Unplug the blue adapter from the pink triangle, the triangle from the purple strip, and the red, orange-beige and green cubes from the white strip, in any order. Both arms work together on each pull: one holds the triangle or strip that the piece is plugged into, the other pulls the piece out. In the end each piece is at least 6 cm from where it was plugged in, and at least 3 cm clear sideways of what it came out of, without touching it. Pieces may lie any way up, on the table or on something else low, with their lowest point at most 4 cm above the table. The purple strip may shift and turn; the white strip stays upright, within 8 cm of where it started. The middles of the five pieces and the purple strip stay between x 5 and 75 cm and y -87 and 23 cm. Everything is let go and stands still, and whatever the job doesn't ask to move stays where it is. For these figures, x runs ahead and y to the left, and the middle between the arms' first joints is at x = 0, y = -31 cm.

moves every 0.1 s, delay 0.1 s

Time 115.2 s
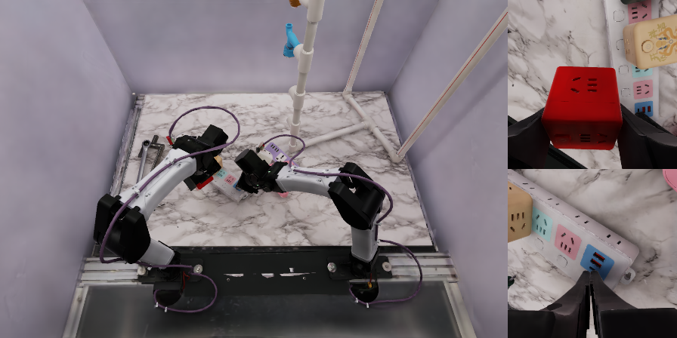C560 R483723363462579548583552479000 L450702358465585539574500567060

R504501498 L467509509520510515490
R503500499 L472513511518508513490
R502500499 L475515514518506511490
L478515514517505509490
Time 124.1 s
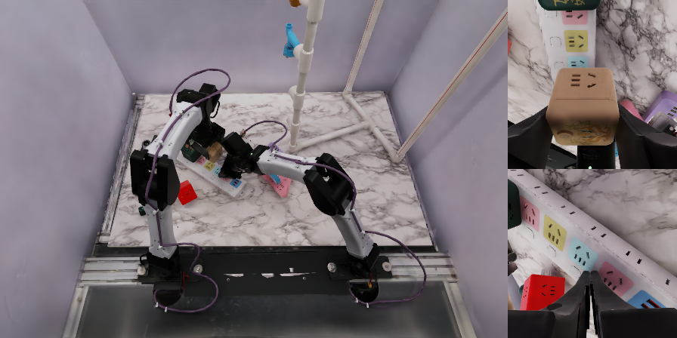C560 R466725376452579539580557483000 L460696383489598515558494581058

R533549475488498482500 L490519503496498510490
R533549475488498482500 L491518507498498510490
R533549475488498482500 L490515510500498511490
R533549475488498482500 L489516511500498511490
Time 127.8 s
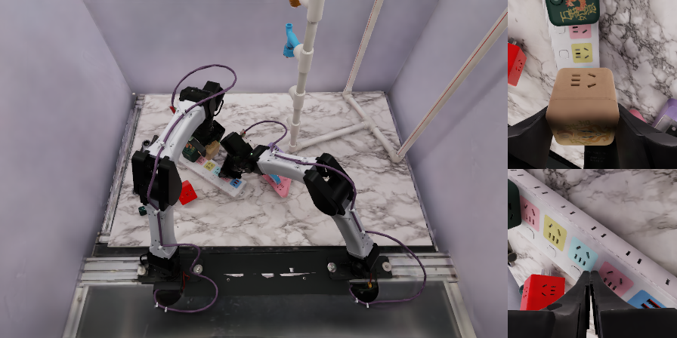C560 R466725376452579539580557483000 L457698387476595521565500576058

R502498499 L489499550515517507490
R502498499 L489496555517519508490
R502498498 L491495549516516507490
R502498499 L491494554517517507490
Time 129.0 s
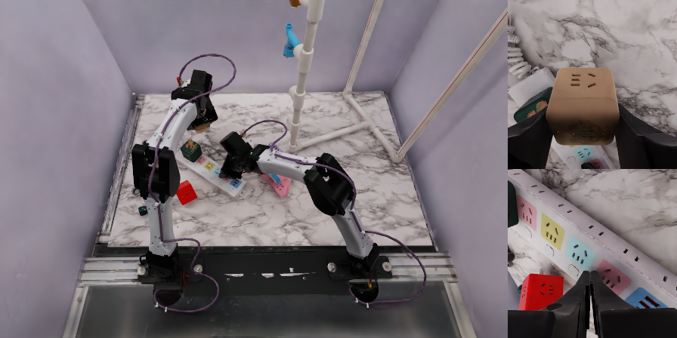C560 R467725375454580538581556482000 L447700417479581554592496540058

L498507555517518504490
L497511555517518504490
L497512557518518504490
L497517557518518504490
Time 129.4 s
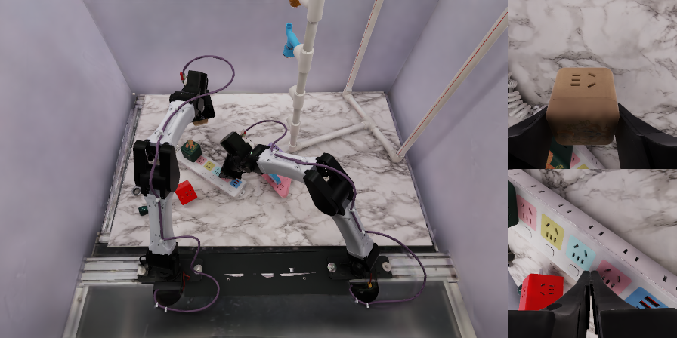C560 R467725375454580538581556482000 L443706429485575565597498524058

L498519555518517503490
L500517553518516503490
R494485504501500502500 L502516549517514502490
R488472508502499503500 L502513545517513501490
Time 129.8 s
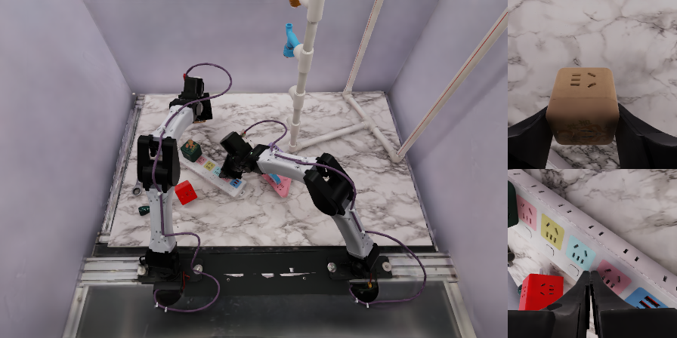C560 R467725375454580538581555482000 L440717439491570571599501511058

R486471509503499504500 L504504537515510500490
R479476513504499505500 L505500530514507499490
R478492513502499504500 L505499524512505499490
R476502514501499503500 L506500521512504499490
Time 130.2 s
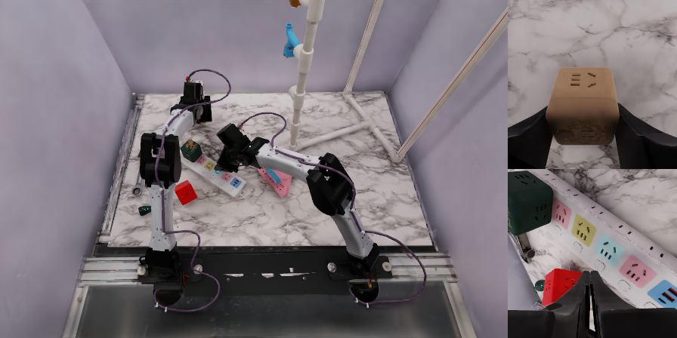C560 R462715379450577541579559484000 L440723444495567574600502505058

R475506515502499503500 L506505518510503499490
R476505513501498503500 L506508516509503498490
R477503512502498503500 L506508517509503498490
R478500511502498504500 L506508515508502498526
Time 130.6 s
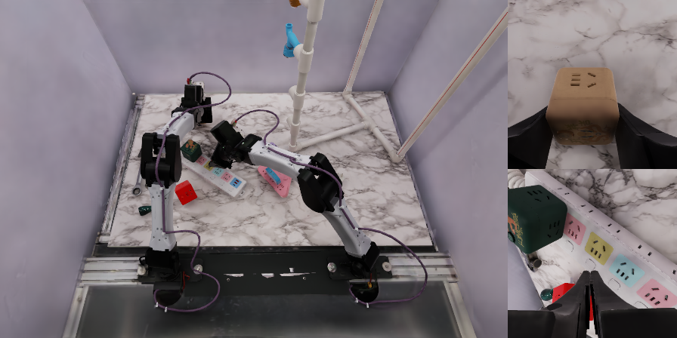C560 R457718384450576541578560485000 L440725445495565576600502505058

R480502509502498503500 L505509513506502498526
R482503507501498503500 L505508510505502499524
R482504505501498503500 L505505509505502499500
R485504503501498502500 L504485509504500498500
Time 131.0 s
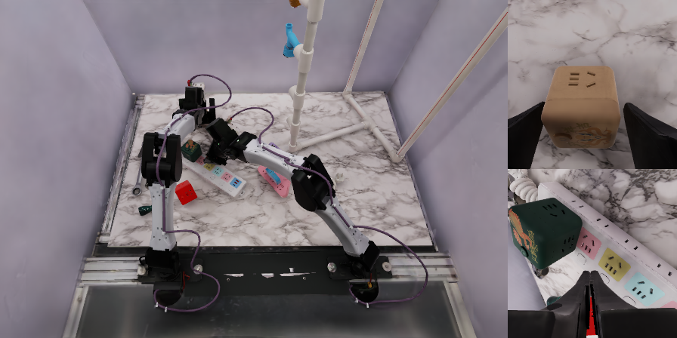C560 R452719388448574543577562485000 L440728446495564577600502505083

R486503502501498502500 L504467508503498497500
R487501501501498503500 L504462508503498497500
R487500500501498503500 L503450502502495495500
R488500499501498503500 L501445493500491494500
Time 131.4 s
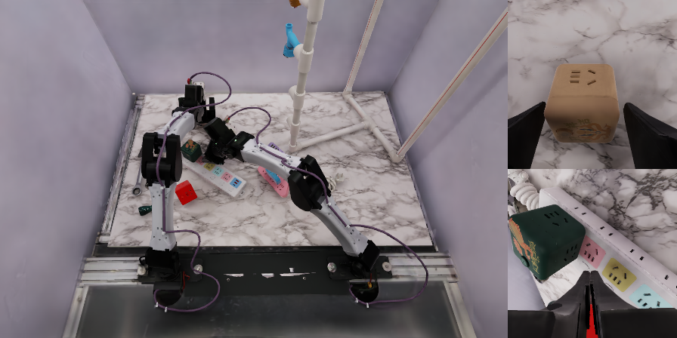C560 R450720389449574543577562485000 L440725445495567575600501505083

R487500500501498503500 L500438485498488493500
R488500499501498503500 L500440492501490494500
R489499498501498502500 L498441486501488494500
R491499497501498502500 L496449476499486493500
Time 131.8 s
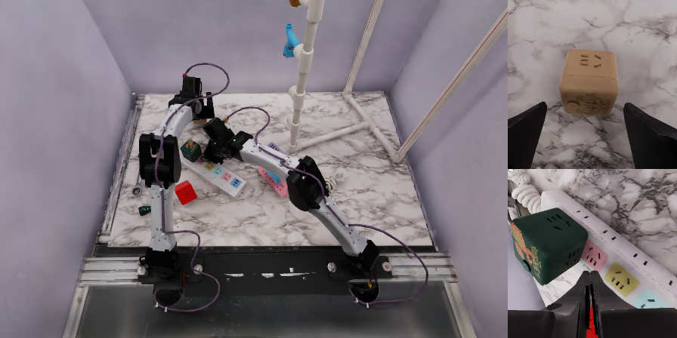C560 R449721390448574543577562486000 L440717441492572569599498513083

R491498497501498502500 L496461476498487494500
R492498497501498503500 L495465472497485494500
R492498497501498503500 L493470468496483494500
R492498498501498503500 L492476462495482493500
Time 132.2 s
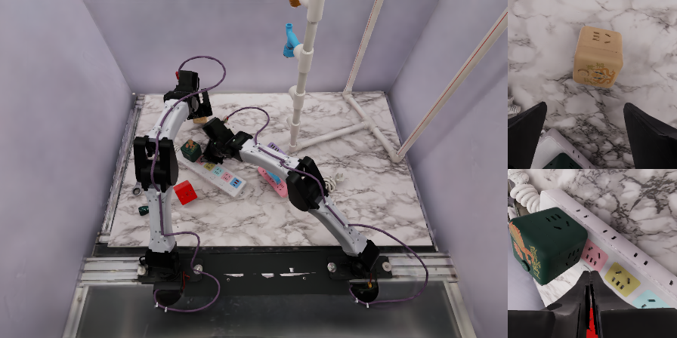C560 R449721390448574542577562486000 L438709431488578561597495526083

R493498498501498502500 L491481458494481493500
R494499500 L491484459493480493500
R496498502 L491486463493480493500
R498497503 L492489466493480493500
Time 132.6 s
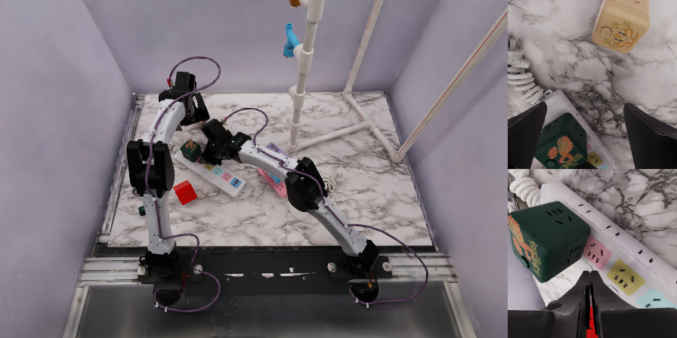C560 R447721389447574541577562487000 L437707419484585551592494539083

R499496503 L493492466492480493500
R499496502 L495492468492480493500
R500497502 L497491471492480493500
R501498501 L499491474492480493500
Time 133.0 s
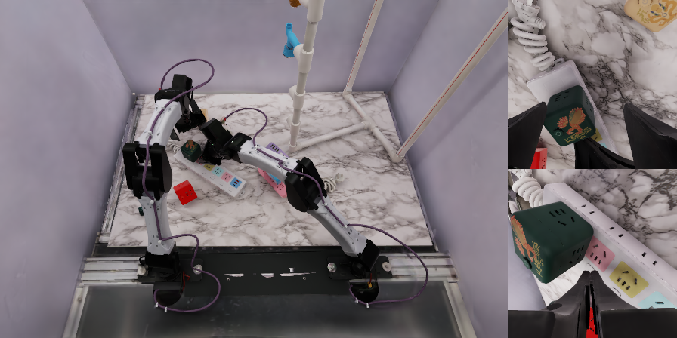C560 R446721389446573542576563488000 L435708408481592535582495557083

R501499501 L500491478493481493500
L501488487496486495500
L503488492497486495500
L504490495497487494500
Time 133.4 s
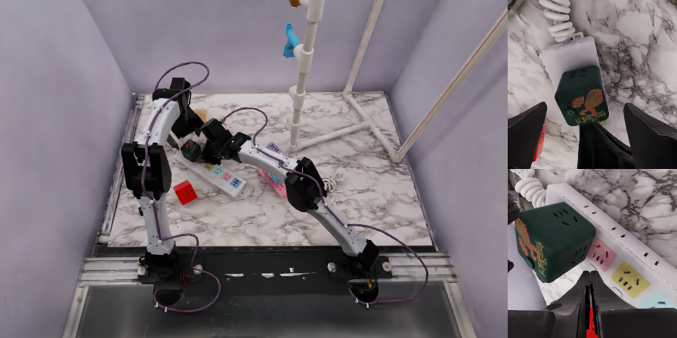C560 R446720389446573542576564488000 L434708401480595523573499568083

L505494496498489494500
L505500495496489494500
L505505495494488494500
L505505497494489495500
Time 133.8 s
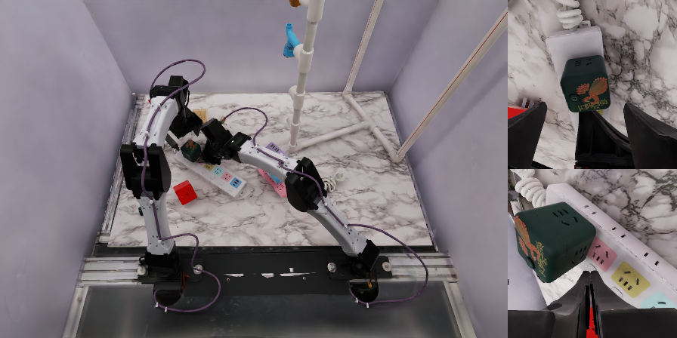C560 R446720389446573542576564488000 L434706398481596519567499574083

L506505498494489495500
L506504497494489494500
L506503499496491495500
L504502501498493496500
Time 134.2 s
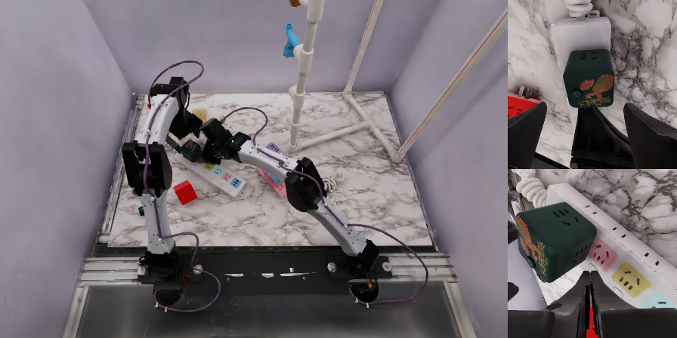C560 R446720389446573542576564488000 L435707397483598511561502579083

L503501503499495497500
L503501504500497498500
L503501505501497498500
L503501505
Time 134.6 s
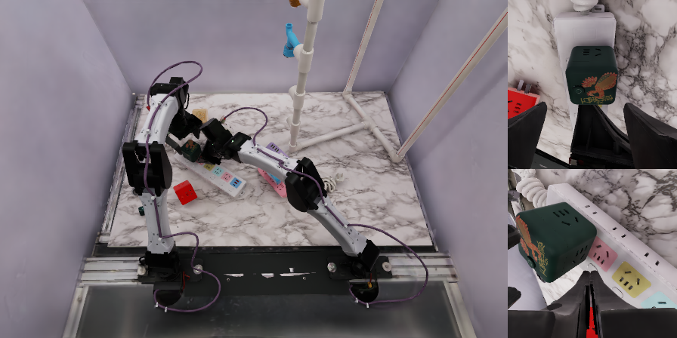C560 R446720389446573542576564488000 L436707396484598508558502581083

L502501505
L502501505
L501501503
hold
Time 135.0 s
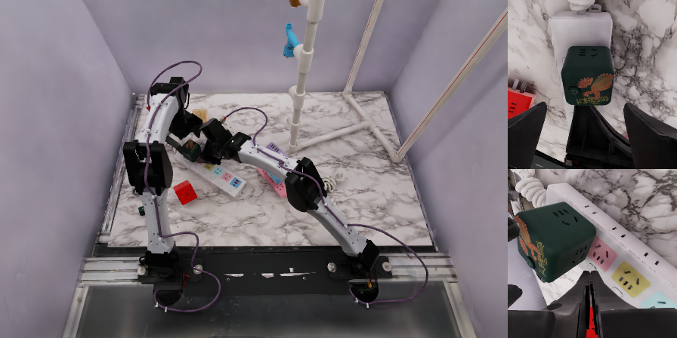C560 R446720389446573542576564488000 L436707397485599508557501582083

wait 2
R501504500 L500504501
R503508500500498501500 L501509501
R503514499 L501516500
R502519499 L501522499500499500500
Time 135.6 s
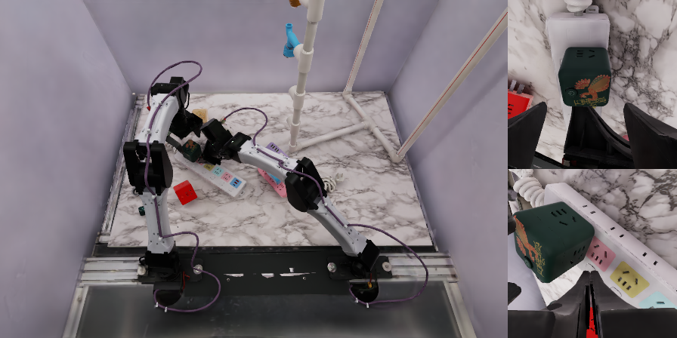C560 R447723388447574541577562488000 L437709397486599509556501583083

R501514498500499500500 L501523498
R504515497499499498500 L501521501
R508520494497499496500 L501519502
R510526493496499494500 L500517502
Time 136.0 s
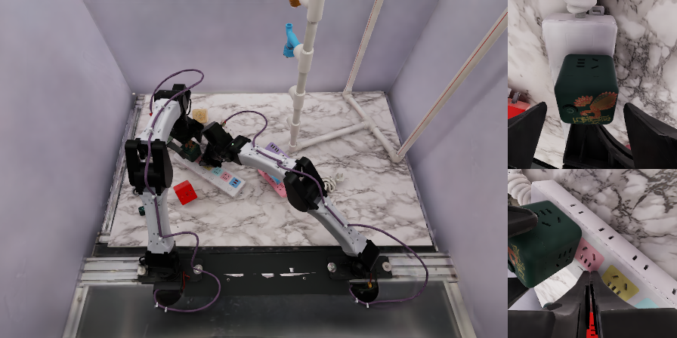C560 R447724388446573541577563488000 L437716396485599507555502583083

R512531491495499493500 L500515502
R515536490494499491500 L500514502
R516539488494499490500 L500511502
R518543487493499489500 L499510501
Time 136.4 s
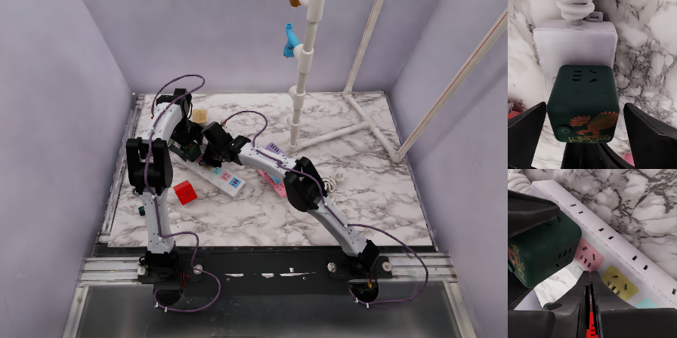C560 R447725388446573541577563489000 L437720397486599508556501583083

R519546487492499488500 L499508499500500501460
R521549486492499487500 L499508498499500501460
R522552485491499486500 L499506497499500501460
R523554484491499486500 L500505498500500500460
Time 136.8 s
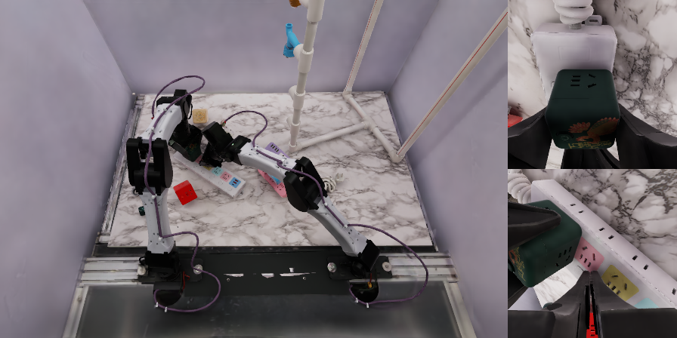C560 R447725388446573541577563489000 L436721397485599509555501583058

R523554484491499486500 L501498497500500500460
R523554484491499486500 L503492496500500500460
R523554484491499486500 L503479496
R523554484491499486500 L503466496
R523554484491499486500 L503454497501500502490
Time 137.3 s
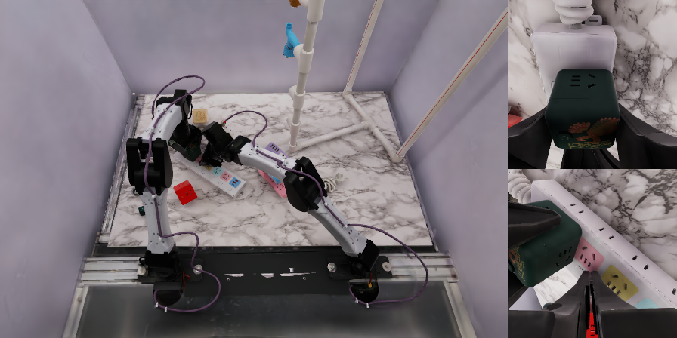C560 R447724388445573541577563489000 L436721397485599508555501583058

R523554484491499486500 L503446498503500504490
R524555483490499485500 L503440497506500504490
R527559481489499483500 L504445495506500503490
R529565479488499481500 L507453494505501501490
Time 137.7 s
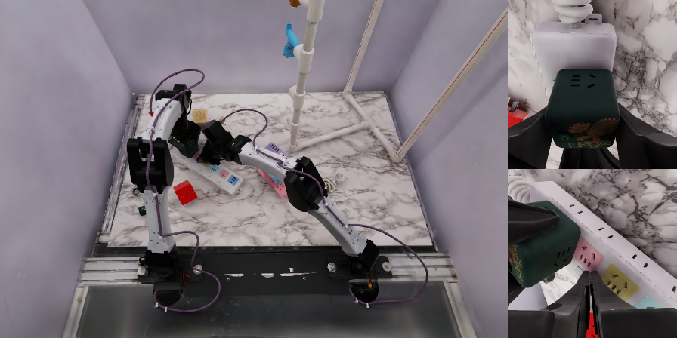C560 R445721390442569543573567491000 L434716399480598508554504584058

R531569478487499480500 L508458493505501500490
R531571478487500480500 L509460493505502499490
R532572477486500479500 L509462493505502499490
R532572477486500479500 L510462493505502499490
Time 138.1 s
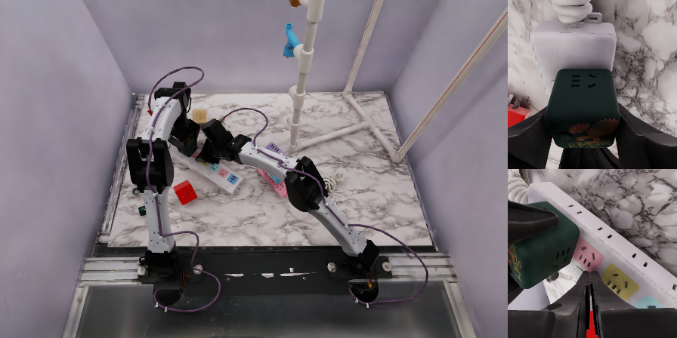C560 R444720390441568544573568492000 L434714399479598508553505584058

R532572477486500479500 L510462494505502499490
R532572478486500479500 L509463493504502499490
R532574477486500479500 L508466493504502498490
R532578477486500478500 L508472493504501498490
R533582476485499478500 L507477493503501497490
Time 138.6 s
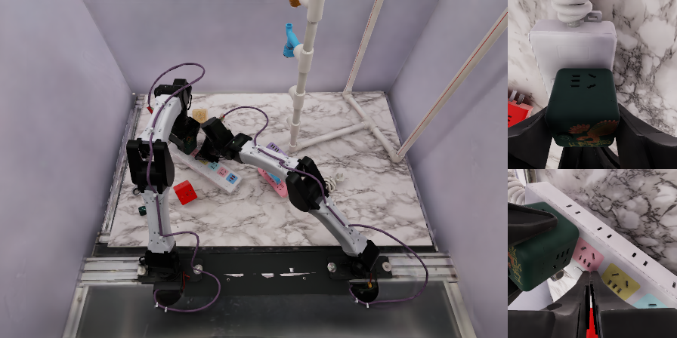C560 R444716391440566545571570493000 L434710399478597510554504584058

R533585476485500477500 L507483494502501497490
R534590476484500477500 L506490495
R534595476484500476500 L505497497
R500500500500500500500 L500500500500500500490
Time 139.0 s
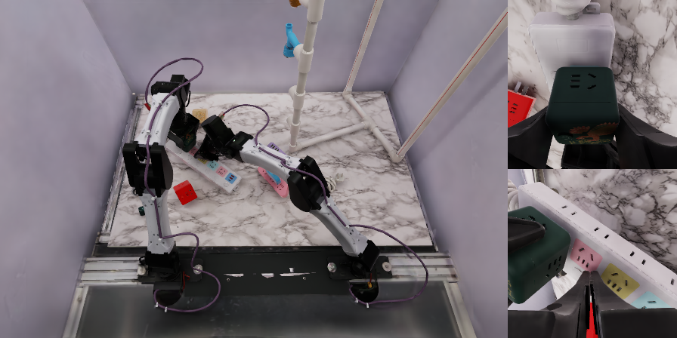C560 R445719389442569543574567492000 L437702396481597513555500584058

R500500500500500500500 L500500500500500500490
R502498500 L493520505496498502490
R502498500 L491525507495498503490
R501497500 L487527512497497504490
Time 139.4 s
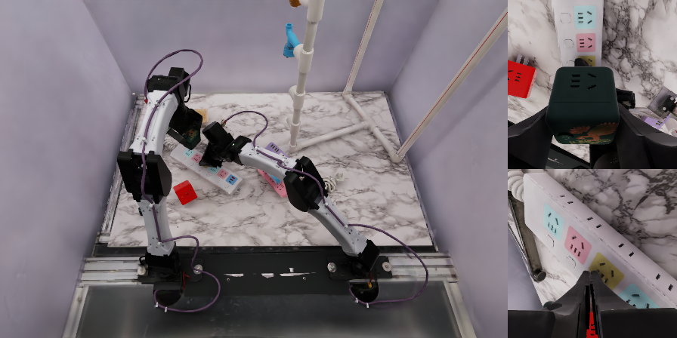C560 R447724388444573540576564489000 L442691391488598516557494582058

R501498500 L486530516498497505490
R502498500 L485531517498497506490
R502497501 L485532518498497506490
R501498500 L485532517498497506490
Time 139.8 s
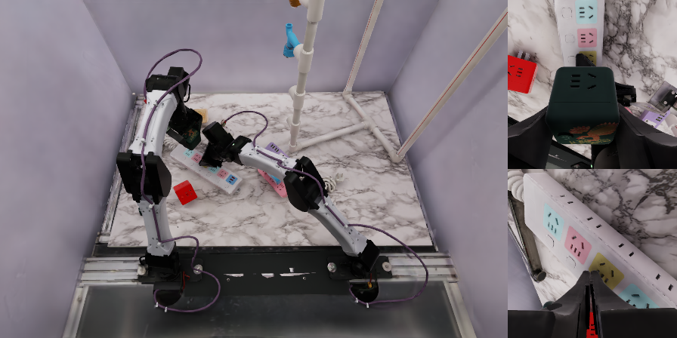C560 R447724388444573540576564489000 L442690391488598516557493582058

R501498500 L487531516498498505490
R501497500 L489530513497498504490
R502498501 L492522510497499503490
R501498501 L495511506
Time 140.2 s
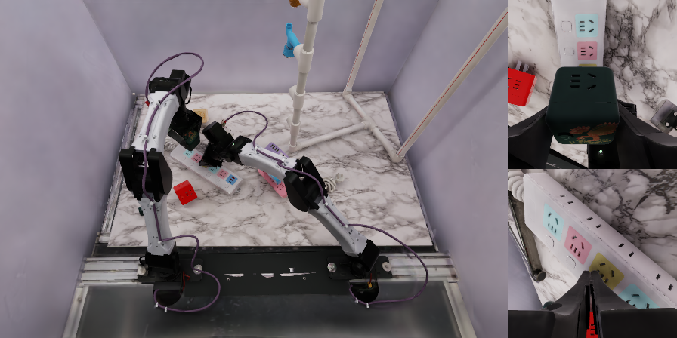C560 R447724388444573540576564489000 L440697394484598514556497583058

R501498500 L499501502
R501498500 L501495500
R501498500 L501494499
R501498500 L501494498
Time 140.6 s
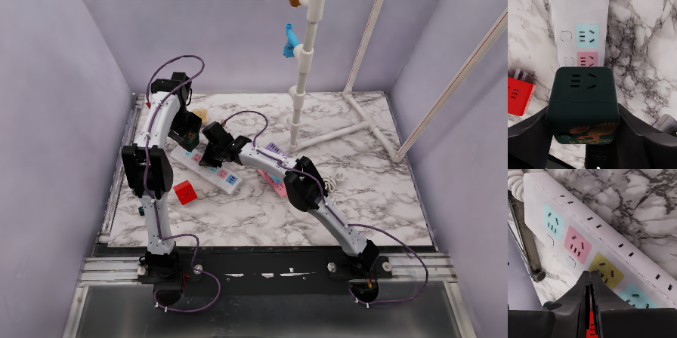C560 R447724388444573540576564490000 L439700395483598513556499583058

R501496500 L497494484503503501490
R501494500 L494493470505505503490
R501493500 L493493469505505503490
R500493500 L495485468510507505490
R499493500 L497486472514510507490
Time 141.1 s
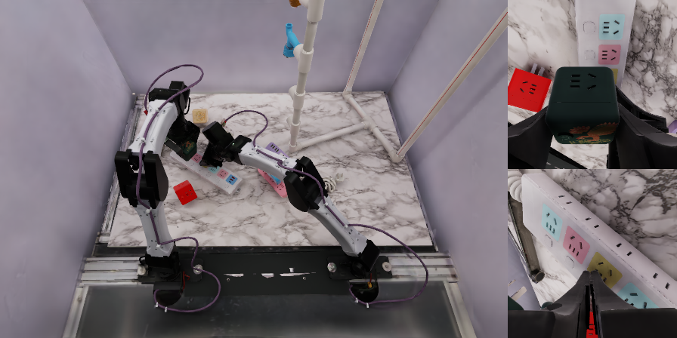C560 R447724388446573541577563489000 L437700386481597513558500582058

R499493501 L498494463512512509490
R507482495498503502500 L504494464513514510490
R516472490496505502500 L508493471515514510490
R522463484494507503500 L510495476515514510490
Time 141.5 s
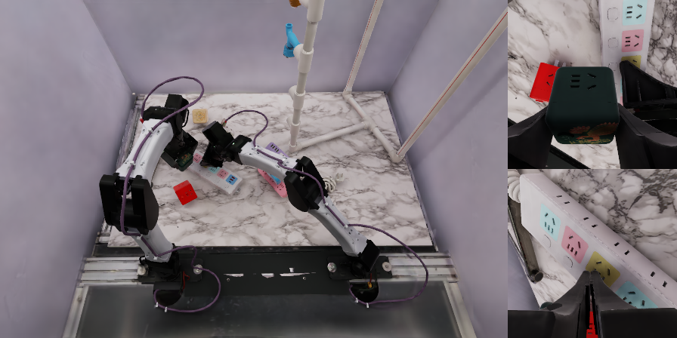C560 R449724388447575540578561488000 L436698373476594524565497576058

R526456483493509505500 L512497479514513510490
R525450486493512508500 L513497483514513511490
R527449488493513509500 L514498484514513511490
R531454490492515509500 L516500485514512512490
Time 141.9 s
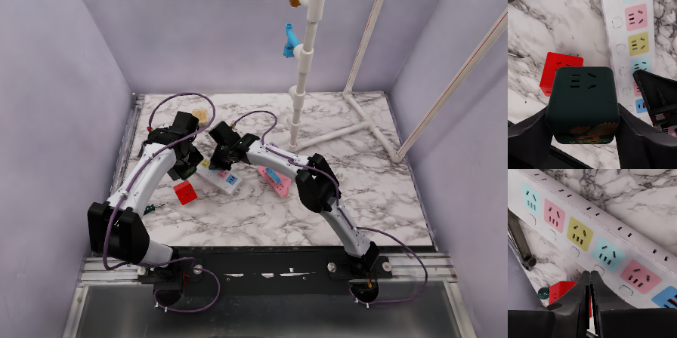C560 R458718380453580537580557480000 L441697364472588538575495566058

R534461491490516509500 L516501485514512512490
R534468492490516509500 L516501487514511512490
R534473491489517508500 L516507485514510511490
R535476489489517509500 L516511483516509511490
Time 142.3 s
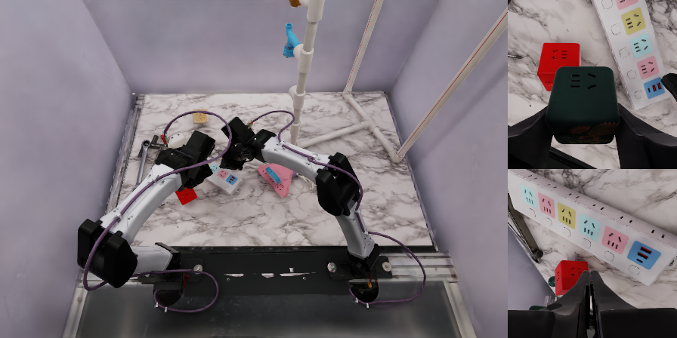C560 R471709376457583536576555465000 L447698356471580552585497552058

R530478490490515509500 L514513484515508510490
R528480491490514509500 L513518484515506509490
R525481493490514509500 L511522486515505508490
R526485491490514509500 L512528483515505508490
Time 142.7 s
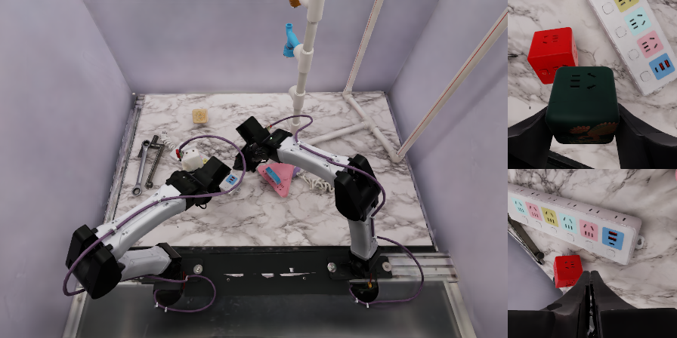C560 R484705373462586535569551449000 L453705348471571564592502539058

R518488492492511508500 L507520490513503506490
R519488492492511509500 L506520492513501504490
R519487494491511509500 L505524493513500503490
R523489493490512509500 L504530489512501504490
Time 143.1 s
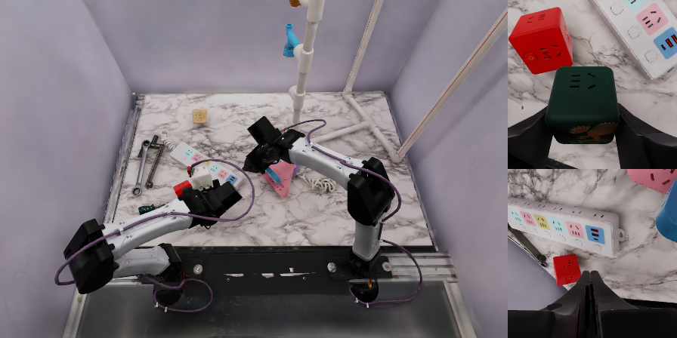C560 R492705370465588532564548439000 L456713342472564572594504533058

R529487494489514509500 L505533487510502505490
R533488492488515509500 L503531490510501503490
R535489492487515509500 L501525496509499501490
R536491494487516508500 L498521500508498500490
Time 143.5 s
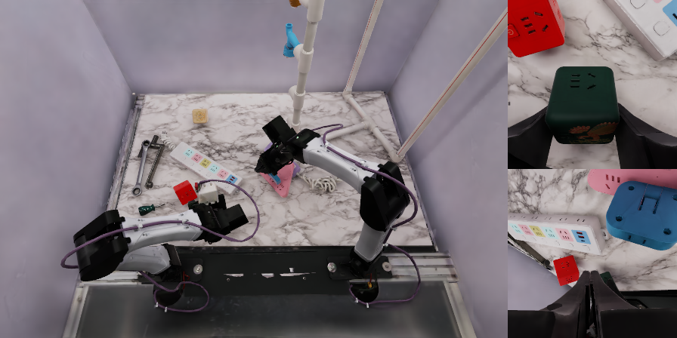C560 R505703368467590528554542427000 L457724337472560575595508529058

R532494500487515508500 L498517504507498500490
R529497503487514508500 L497518503505499500490
R524501508488512507500 L496523499
R520505511489511507500 L494527495
